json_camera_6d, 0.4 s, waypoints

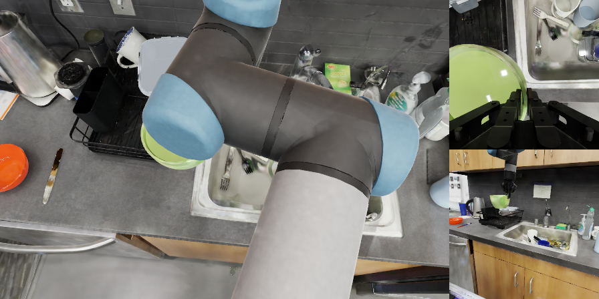R -19 -31 539, -13 42 90, 98 21 4, 8. Camera 753, 0 -45 -89
{"arm": {"position": [-0.019, -0.031, 0.539], "rotation": [0.170, -0.882, 0.440, 0.977, 0.210, 0.044], "gripper": 0.008}}

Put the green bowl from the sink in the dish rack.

{"arm": {"position": [-0.142, -0.100, 0.642], "rotation": [0.122, -0.888, 0.443, 0.984, 0.167, 0.065], "gripper": 0.000}}
